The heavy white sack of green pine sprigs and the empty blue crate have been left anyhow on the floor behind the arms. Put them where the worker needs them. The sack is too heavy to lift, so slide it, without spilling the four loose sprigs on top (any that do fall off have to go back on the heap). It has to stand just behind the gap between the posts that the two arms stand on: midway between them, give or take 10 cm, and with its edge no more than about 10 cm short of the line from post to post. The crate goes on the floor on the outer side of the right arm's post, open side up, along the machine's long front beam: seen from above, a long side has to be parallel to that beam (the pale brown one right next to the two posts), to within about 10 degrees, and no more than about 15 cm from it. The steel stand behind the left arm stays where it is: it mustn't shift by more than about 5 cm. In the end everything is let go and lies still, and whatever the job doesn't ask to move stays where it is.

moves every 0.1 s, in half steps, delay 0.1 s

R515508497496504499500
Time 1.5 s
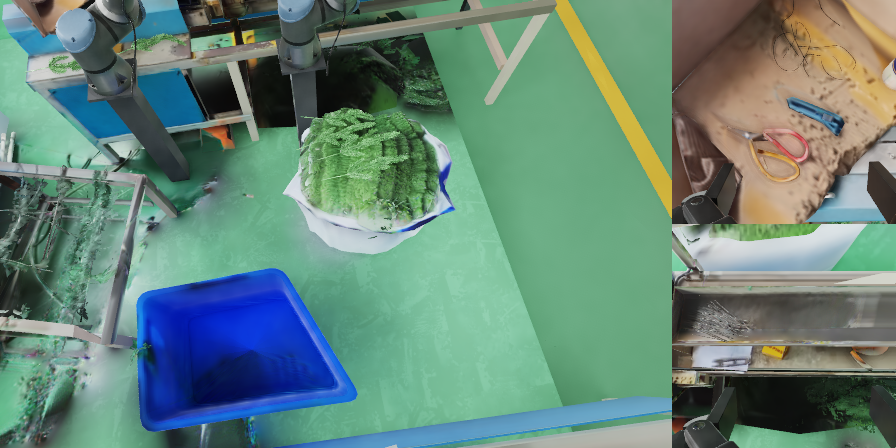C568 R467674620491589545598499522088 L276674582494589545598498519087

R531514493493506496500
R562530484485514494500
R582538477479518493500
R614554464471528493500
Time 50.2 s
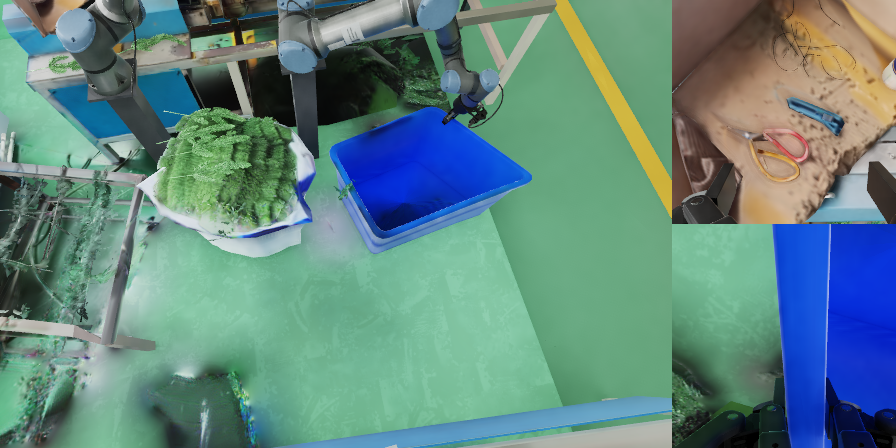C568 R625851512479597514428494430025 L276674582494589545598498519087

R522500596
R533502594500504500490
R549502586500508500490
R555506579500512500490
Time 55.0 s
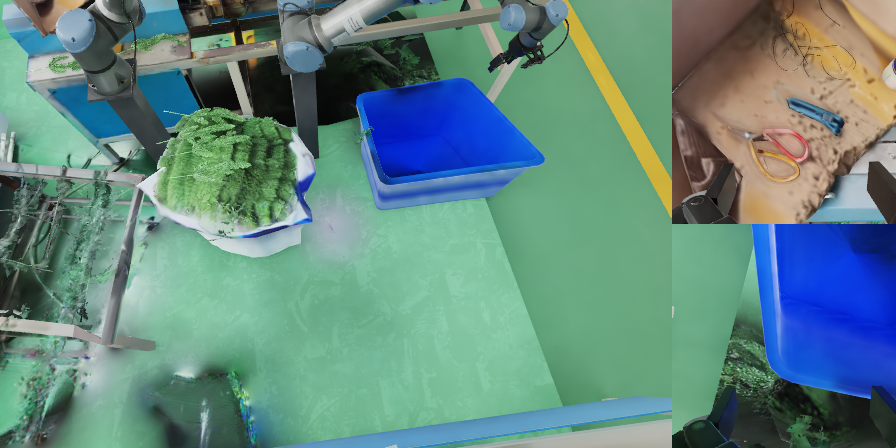C568 R662798534481597517414493449088 L276674582494589545598498519087

hold
hold
hold
hold
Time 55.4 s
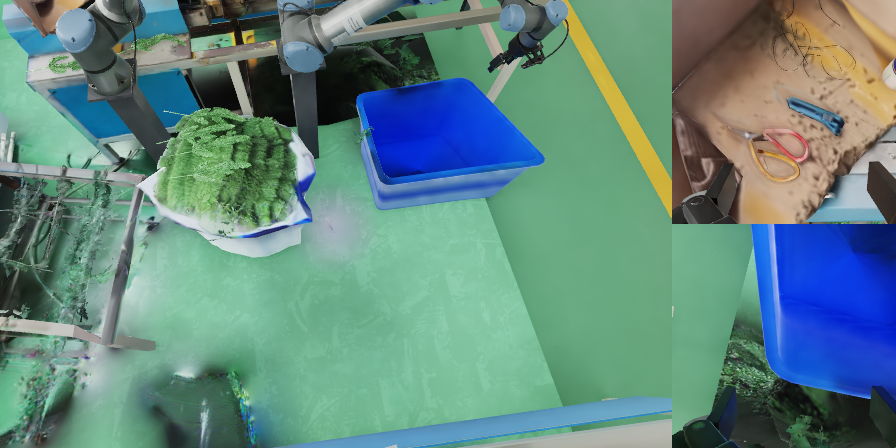C568 R662798534481597517414493449088 L276674582494589545598498519087

hold
hold
hold
hold
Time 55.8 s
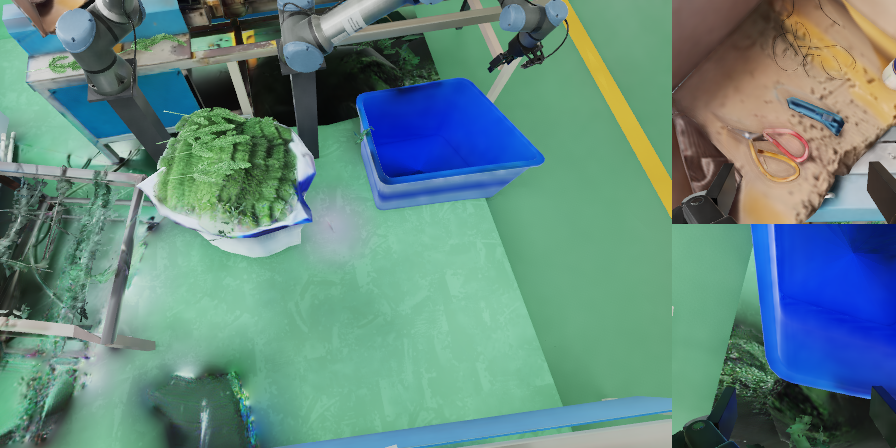C568 R662798534481597517414493449088 L276674582494589545598498519087

hold
hold
hold
hold
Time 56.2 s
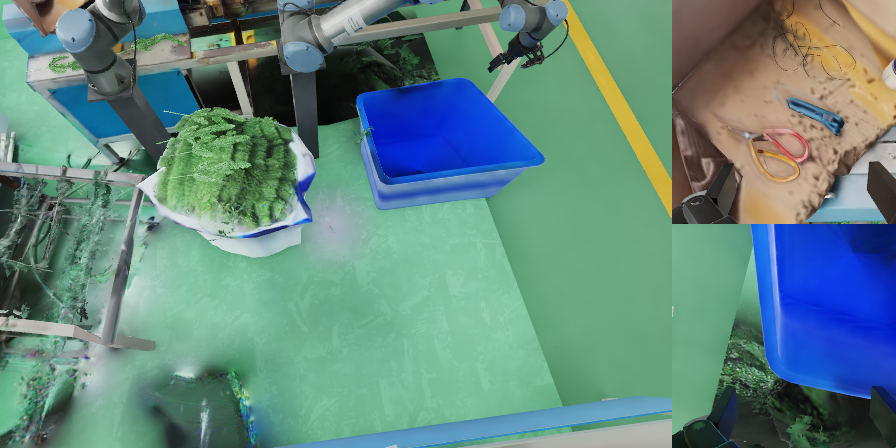C568 R662798534481597517414493449088 L276674582494589545598498519087

done
